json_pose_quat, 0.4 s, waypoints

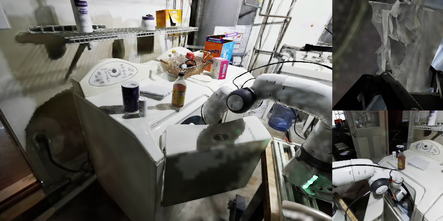R 651 -143 -450, 38 -26 -89, -91 -27 -31, 45. Camera 349 637 435, 34 -78 -53, -90 -43 5
{"arm": {"position": [0.651, -0.143, -0.450], "rotation": [0.018, -0.762, 0.602, -0.236], "gripper": 0.045}}

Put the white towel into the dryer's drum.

{"arm": {"position": [0.653, -0.146, -0.449], "rotation": [0.018, -0.762, 0.602, -0.239], "gripper": 0.008}}
